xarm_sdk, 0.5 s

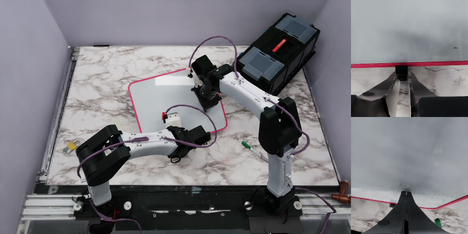R 360 -77 92, 25 14 -96, 49 -87 0, 0. L 213 49 26, 53 15 -84, 27 -96 0, 14. Camera -157 43 956, 48 0 -88, 0 -100 0
right.set_servo_cartesian([359.8, -76.6, 92.1, 180.0, -16.6, 29.5])
right.set_gripper_position(0)
left.set_servo_cartesian([213.2, 48.9, 26.0, -180.0, -33.4, 15.6])
left.set_gripper_position(122)

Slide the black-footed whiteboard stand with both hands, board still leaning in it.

right.set_servo_cartesian([370.7, -18.2, 80.5, 180.0, -21.3, 35.1])
left.set_servo_cartesian([233.4, 118.1, 26.3, -178.3, -33.4, 12.3])
left.set_gripper_position(83)
